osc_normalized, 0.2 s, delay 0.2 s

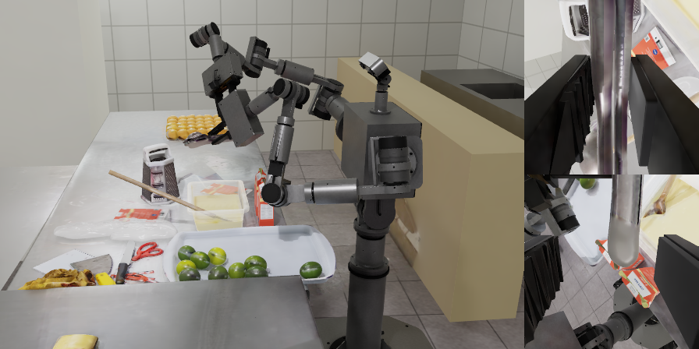R 431 2 346, -12 65 -75, 61 -55 -58, 54. L 475 108 287, 59 -54 -60, -32 52 -79, 20. Camera 514 1774 774, -10 -93 -34, -99 11 0

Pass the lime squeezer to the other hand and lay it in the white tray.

[0.000, 0.000, 0.000, 0.000, 0.000, 0.000, -0.51, 0.032, 0.124, -0.233, 0.179, 0.034, -0.202, 1.00]
